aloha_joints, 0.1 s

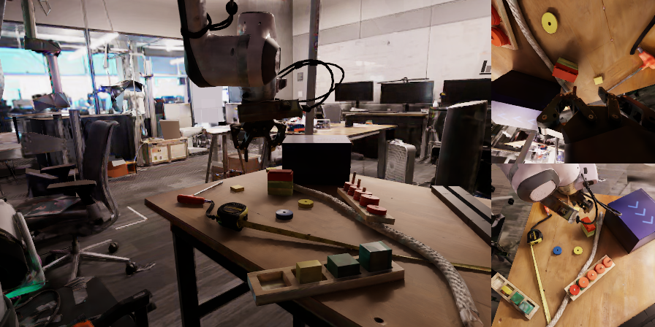R joints -25 28 49 -118 -25 153 -19, 602 278 100, 19 27 -94, -84 54 -1, 50. Camera 64 -311 258, 63 75 -22, 76 -65 -3
[-0.435, 0.493, 0.851, -2.061, -0.439, 2.668, -0.331, 0.57]

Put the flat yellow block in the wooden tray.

[-0.314, 0.585, 0.831, -1.904, -0.504, 2.434, -0.419, 0.56]
